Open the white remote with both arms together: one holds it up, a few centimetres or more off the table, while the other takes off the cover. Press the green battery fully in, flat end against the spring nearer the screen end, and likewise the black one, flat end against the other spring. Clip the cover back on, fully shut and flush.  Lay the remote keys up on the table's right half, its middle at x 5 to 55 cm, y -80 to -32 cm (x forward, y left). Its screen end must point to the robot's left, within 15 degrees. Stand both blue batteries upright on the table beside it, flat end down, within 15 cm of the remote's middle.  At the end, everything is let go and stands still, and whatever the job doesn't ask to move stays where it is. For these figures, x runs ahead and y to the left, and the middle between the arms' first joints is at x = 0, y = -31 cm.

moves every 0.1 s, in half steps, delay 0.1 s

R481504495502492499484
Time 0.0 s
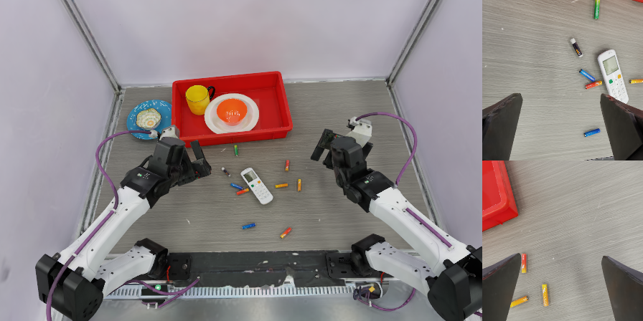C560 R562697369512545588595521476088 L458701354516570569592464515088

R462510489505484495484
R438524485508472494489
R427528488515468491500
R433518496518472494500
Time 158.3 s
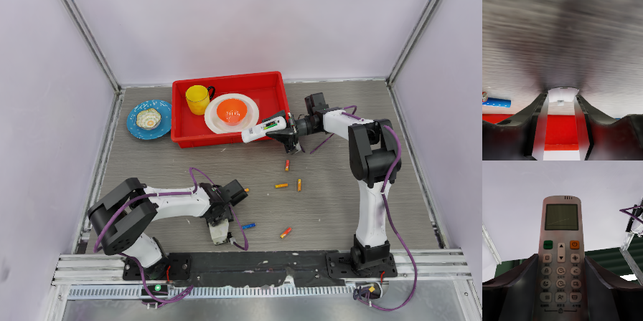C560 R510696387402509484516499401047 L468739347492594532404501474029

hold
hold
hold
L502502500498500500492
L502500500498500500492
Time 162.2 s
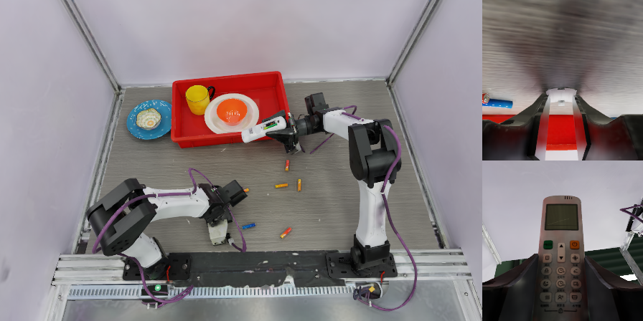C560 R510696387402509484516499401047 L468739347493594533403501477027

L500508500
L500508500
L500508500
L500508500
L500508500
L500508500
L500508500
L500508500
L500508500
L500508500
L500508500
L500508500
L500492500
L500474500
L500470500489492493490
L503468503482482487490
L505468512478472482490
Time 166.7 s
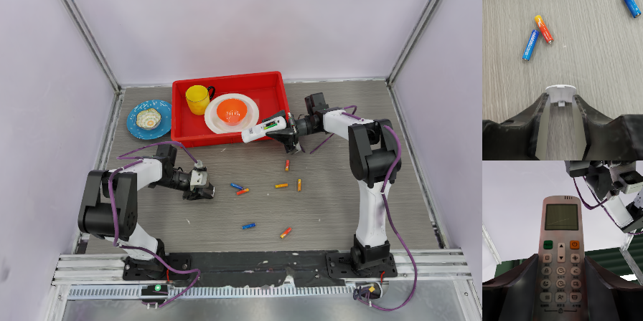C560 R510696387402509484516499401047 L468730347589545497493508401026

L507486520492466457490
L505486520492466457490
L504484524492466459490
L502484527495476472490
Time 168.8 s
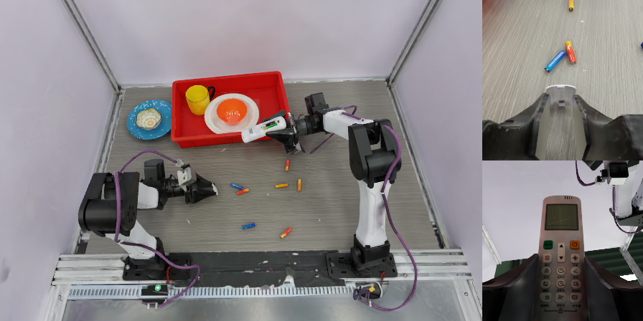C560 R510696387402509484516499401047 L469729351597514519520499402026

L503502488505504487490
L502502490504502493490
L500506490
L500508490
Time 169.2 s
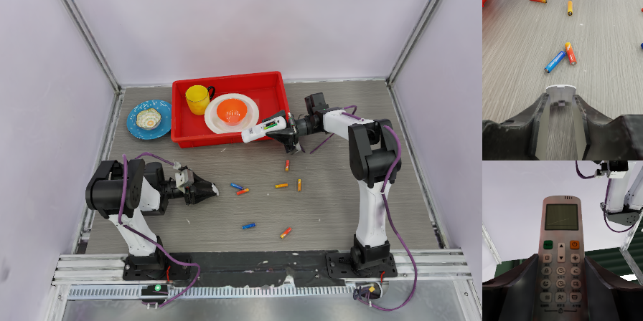C560 R510696387402509484516499401047 L469730351598507518518500402026

L501508486
L499508485
L499508485
L500508484494500501490
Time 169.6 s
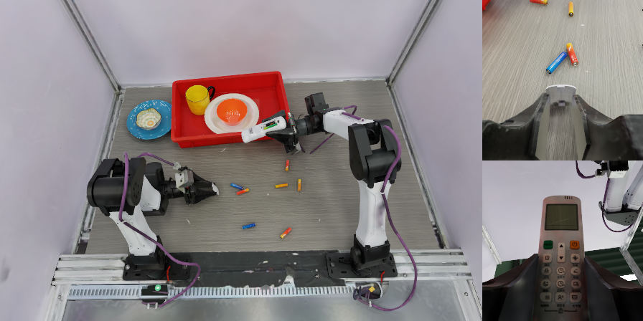C560 R510696387402509484516499401047 L470730352598507518518502402026

L499508485
L499508485494500501490
L501508486494500501490
L501508488494498501490
L500508492494498501490
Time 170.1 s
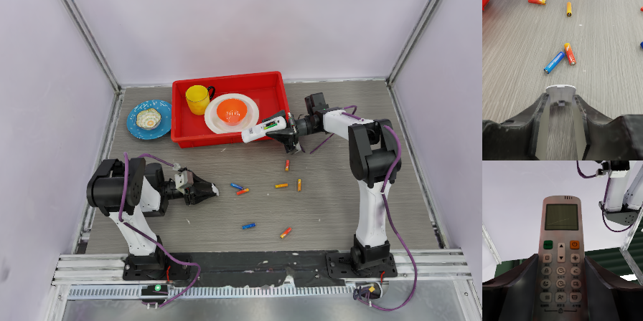C560 R510696387402509484516499401047 L470730350598506517517502402026

L499508496494498501490
L500508500494498501490
L500508500494498501490
L500504500494498501490
L500502500494498501490
L500502500494498501518
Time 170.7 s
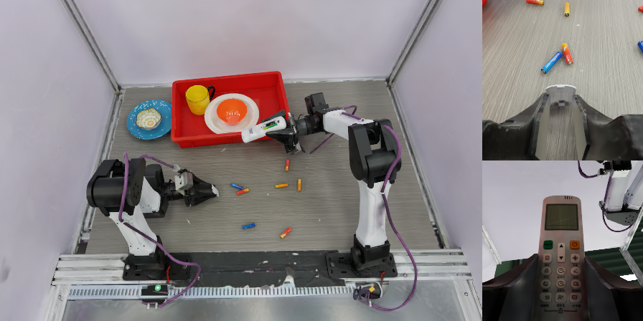C560 R510696387402509484516499401047 L470730350598506517517502401026

L500500500496498501518
L500500502496498501515
L500492510
L501486515510500500500
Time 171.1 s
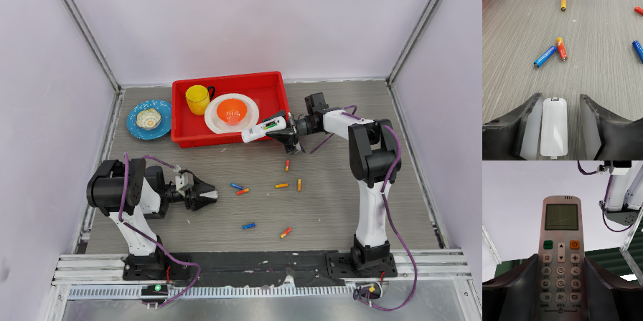C560 R510696387402509484516499401047 L469732348598508518518494402043

L500484516514500501500
L500484516514500501500
L500484516514500501500
L501486515512502501500
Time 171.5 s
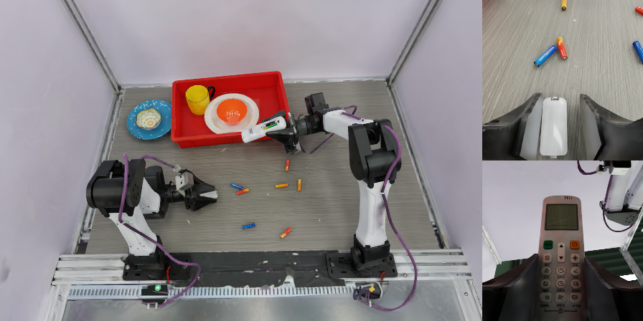C560 R510696387402509484516499401047 L469732348598508518519494402043

L501490513510502500500
L500494508506500499500
hold
hold
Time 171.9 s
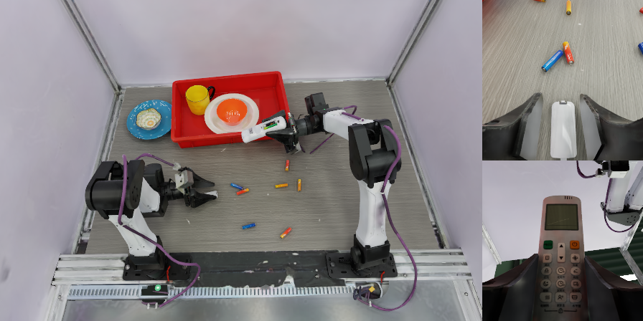C560 R510696387402509484516499401047 L469730350598508519519499402043

L501506494
L500508492
L500508490494500499500
L500506492494500499500
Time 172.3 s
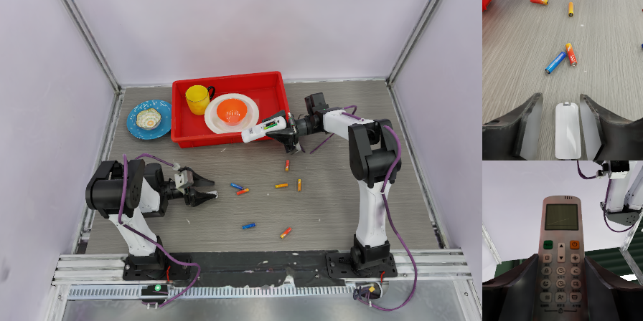C560 R510696387402509484516499401047 L469730351598507519519502402043

L502504492
hold
hold
hold
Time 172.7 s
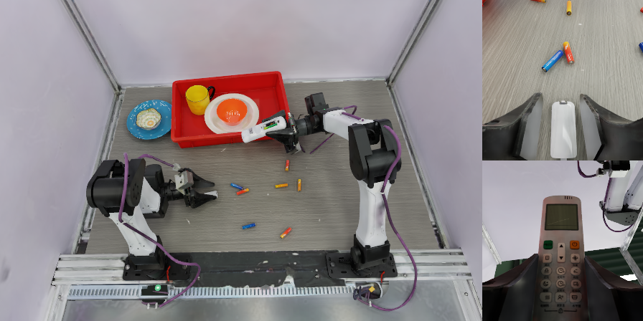C560 R510696387402509484516499401047 L469730350598507519519499402043

L500500498496502516500
L500500500493500529500
L500498502493500544500
L499506498489500553500
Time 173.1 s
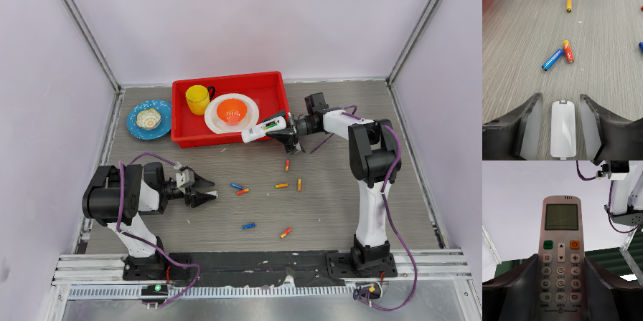C560 R510696387402509484516499401047 L470729351597512519519501402043

L496526484479498559500
L491534477475498562500
L489530479477498562500
L487520486483498562500
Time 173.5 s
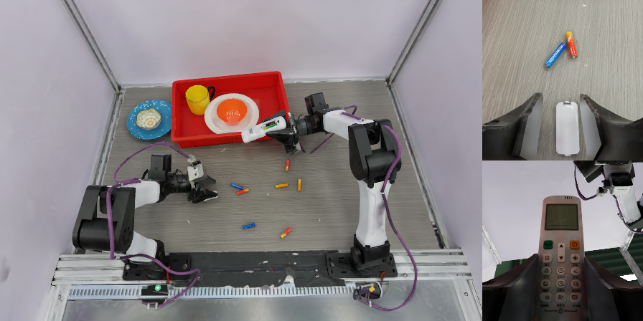C560 R510696387402509484516499401047 L471729351592536517519500402043

L483512492487496561500
L481508493489496561500
L480502497492496560500
L480500499492496560500
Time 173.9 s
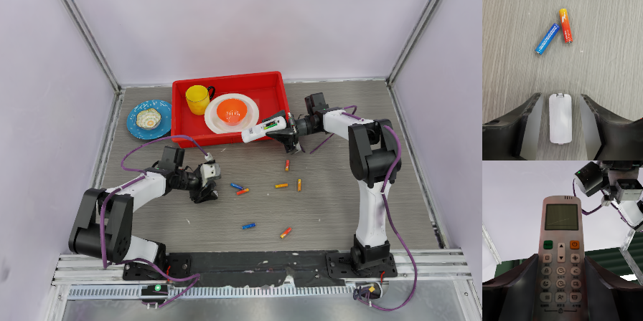C560 R510696387402509484516499401047 L471731349579560513518498402043

L479498501490496559500
L478500499489494561500
L478502497487494561500
L475504494487494561500
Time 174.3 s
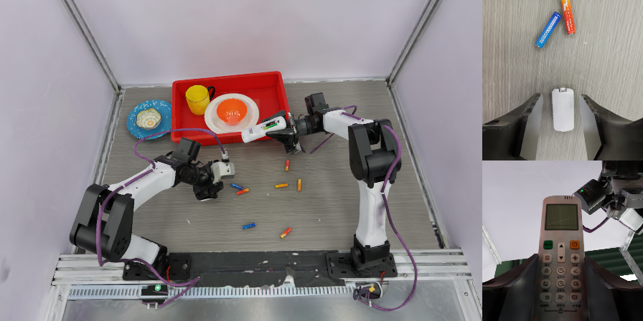C560 R510696387402509484516499401047 L471730350561579511517500402043

L473500493487494561500
L472496495489494561500
L472494495489494561500
L472492495489494561500
